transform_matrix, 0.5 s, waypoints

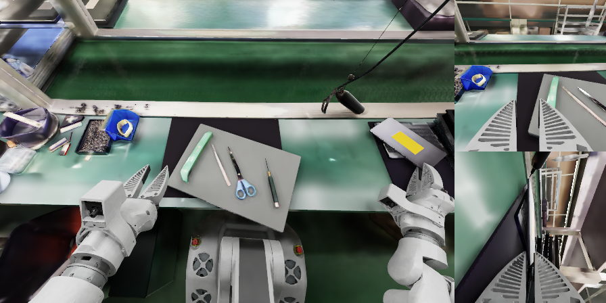R 388 -493 37, 82 -54 -19, 16 -11 98, 13. L 305 283 108, 85 0 -53, 0 -100 0, 42. Base. Camera 144 77 554, 46 4 -89, 7 -100 -1
right matrix: 0.554 0.157 0.817 0.388 0.832 -0.108 -0.543 -0.493 0.003 0.982 -0.191 0.037; gripper: 0.013
left matrix: 0.529 -0.001 0.849 0.305 0.000 -1.000 -0.001 0.283 0.849 0.000 -0.529 0.108; gripper: 0.042
base: 0.000 0.000 0.000

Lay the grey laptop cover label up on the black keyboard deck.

right matrix: 0.553 0.286 0.783 0.391 0.833 -0.189 -0.520 -0.496 -0.001 0.940 -0.342 0.036; gripper: 0.040
left matrix: 0.530 -0.015 0.848 0.305 -0.012 -1.000 -0.010 0.283 0.848 -0.005 -0.530 0.108; gripper: 0.041
